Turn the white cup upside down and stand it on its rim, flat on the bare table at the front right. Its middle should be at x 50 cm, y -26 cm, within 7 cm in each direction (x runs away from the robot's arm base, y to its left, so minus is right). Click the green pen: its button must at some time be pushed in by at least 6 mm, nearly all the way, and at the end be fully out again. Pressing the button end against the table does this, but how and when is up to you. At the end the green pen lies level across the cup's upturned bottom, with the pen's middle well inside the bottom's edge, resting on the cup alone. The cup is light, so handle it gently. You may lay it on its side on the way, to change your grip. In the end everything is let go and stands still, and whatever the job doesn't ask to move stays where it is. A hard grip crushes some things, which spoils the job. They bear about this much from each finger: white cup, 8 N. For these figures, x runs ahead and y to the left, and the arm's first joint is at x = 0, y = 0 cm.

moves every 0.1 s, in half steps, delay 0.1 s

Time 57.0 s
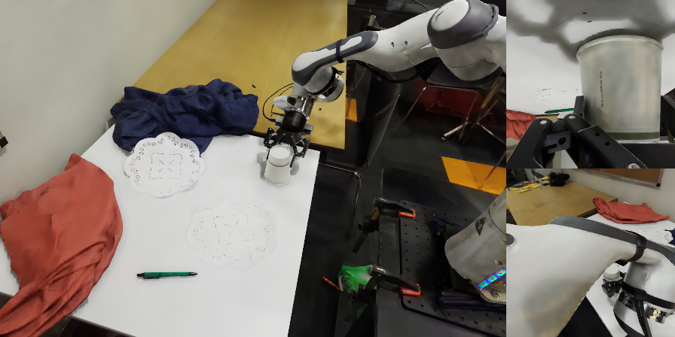C543 R533674438470557423592497462074e620563422

R489496503500496506500
R490496502500496506500
R490496502500496506500
R493498502
hold
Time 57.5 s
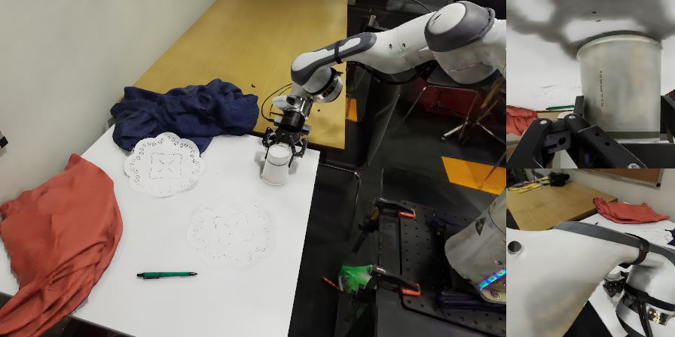C543 R532674438469555423593499463074e620564422

hold
hold
R504500501
R504500501
hold
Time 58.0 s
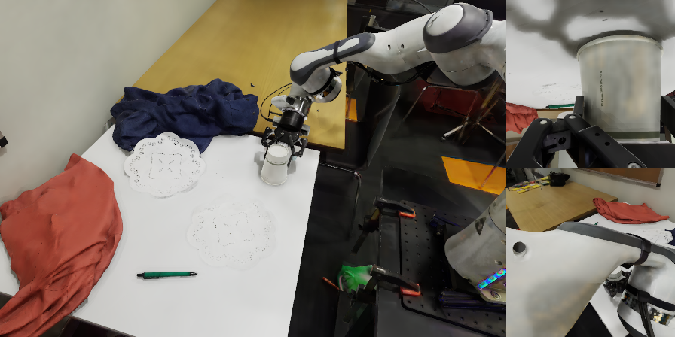C543 R531674438469555422593500463074e619565422

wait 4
R501498499501500499515
R501498499501500499515
R501498499501500499512
hold
hold
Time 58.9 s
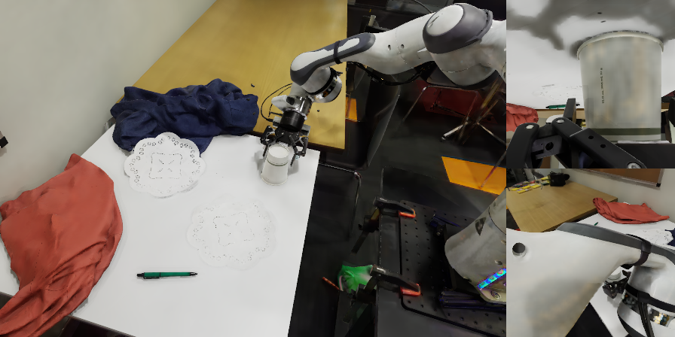C543 R532674439469555422593500463089e619565422

hold
hold
hold
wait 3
R500486500
R499472501
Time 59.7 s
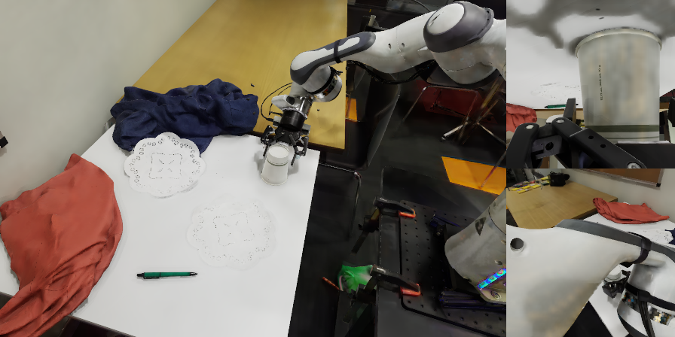C543 R532674438470555422593500464089e619563422

R499444504507506495500
R500422506511512494500
R500406503522520488500
R501394496529524486500
R494406473534528480460
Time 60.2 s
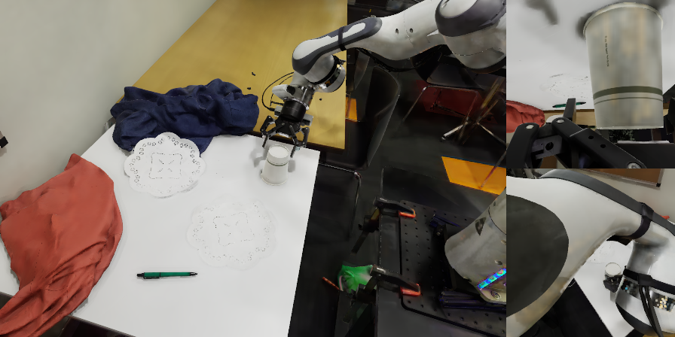C543 R530665440467561428591500459089e621552421

R488422451537530474460
R476448428537530471463
R466466410535530470474
R472480426527522479484
R465484428527522479494
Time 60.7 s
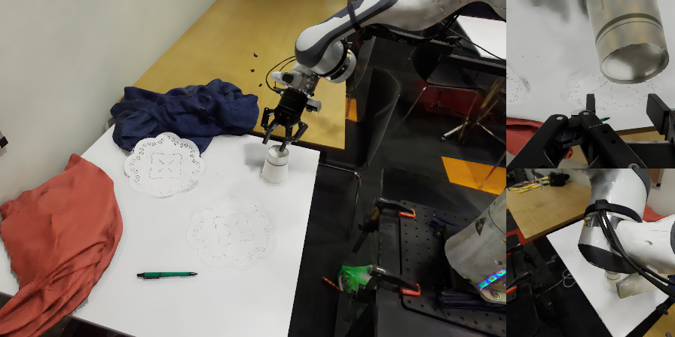C543 R525654433467579449582497442051e622527413

R460484434529524477500
R466486451525520482500
R458482446527520479500
R449480440530522479500
R455482451525518482500
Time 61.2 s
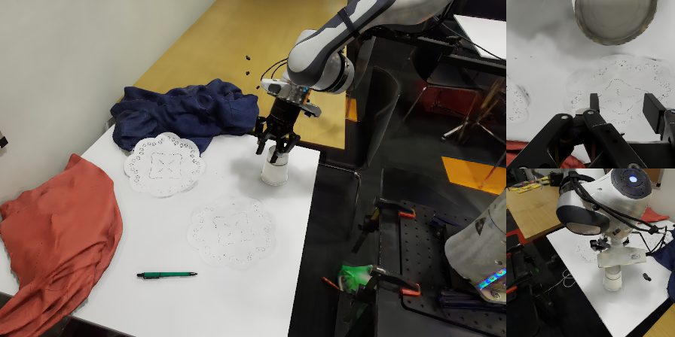C543 R519654421472590466573496432048e612515403

R449484440522518485500
R444488436519520488500
R447494442518518489500
R443500432512518492500
R438504425510518495500
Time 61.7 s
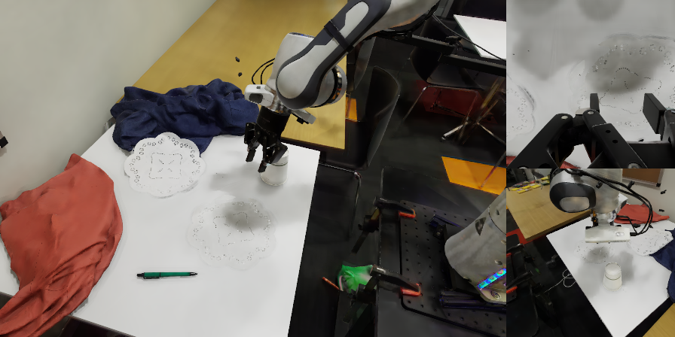C543 R512653411478595480562498422048e600509391

R434508421506520497500
R447508439504514498500
R444510436503514500500
R441512434503514500500
R434516421501516501500
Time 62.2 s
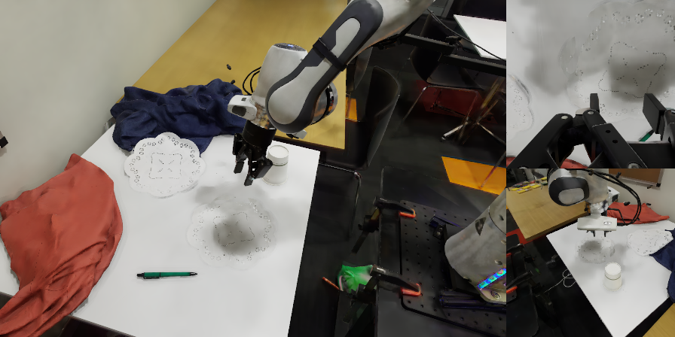C543 R503654400478597486553499415048e591508383

R443514429500512500500
R437518424499514501500
R434520421499516501500
R425524416499518501500
R434524427499514501500
